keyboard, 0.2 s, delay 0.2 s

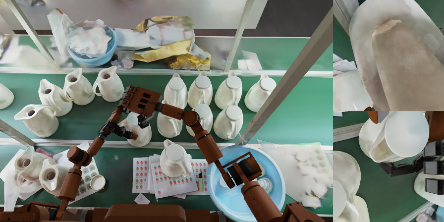R -150 1043 512, 18 98 -8, 23 -13 -96, 89, tips -130 -40 141, -193 -141 128, -171 -172 123, -145 -197 111. L -183 1146 492, 76 42 -50, 14 64 76, 89, tips -127 31 147, -189 154 115, -162 182 115, -131 203 105. Camera 1271, -1 88 47, 100 2 0

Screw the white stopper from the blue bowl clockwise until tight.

R> f1 w2 i1 q2 j1 x1 L> x2
